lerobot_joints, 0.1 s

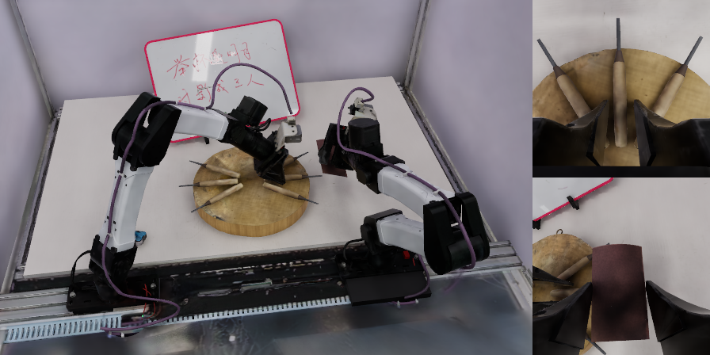R joints 14 37 17 -2 7 22, 267 -246 135, 92 10 -38, -2 -95 -31, 66. L joints -48 118 81 -13 34 33, 275 -116 67, -6 -77 -64, -100 6 1, 28. Camera -739 62 1041, 72 -10 -69, -13 -99 0
{"right_j1.pos": 13.8, "right_j2.pos": 37.2, "right_j3.pos": 16.8, "right_j4.pos": -1.8, "right_j5.pos": 7.0, "right_j6.pos": 22.3, "right_grip.pos": 78, "left_j1.pos": -47.9, "left_j2.pos": 118.4, "left_j3.pos": 81.1, "left_j4.pos": -13.3, "left_j5.pos": 33.5, "left_j6.pos": 33.1, "left_grip.pos": 33}

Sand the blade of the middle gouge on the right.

{"right_j1.pos": 13.8, "right_j2.pos": 37.2, "right_j3.pos": 16.8, "right_j4.pos": -1.8, "right_j5.pos": 7.0, "right_j6.pos": 22.3, "right_grip.pos": 55, "left_j1.pos": -47.9, "left_j2.pos": 118.3, "left_j3.pos": 81.0, "left_j4.pos": -12.9, "left_j5.pos": 33.3, "left_j6.pos": 32.6, "left_grip.pos": 33}
